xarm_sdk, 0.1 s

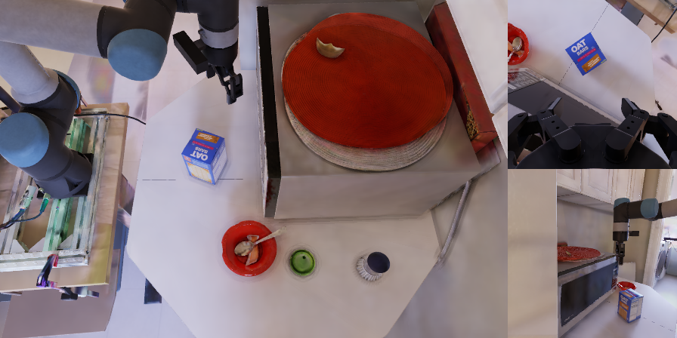R 482 69 318, -6 1 -100, -50 87 4, 85. Camera 515 -454 925, 4 44 -90, 100 -8 1
arm.set_servo_cartesian([481.9, 69.2, 317.5, 177.5, -2.6, -149.9])
arm.set_gripper_position(847)

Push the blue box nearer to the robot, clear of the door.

arm.set_servo_cartesian([481.9, 43.5, 194.8, 179.1, -11.0, -159.3])
arm.set_gripper_position(850)
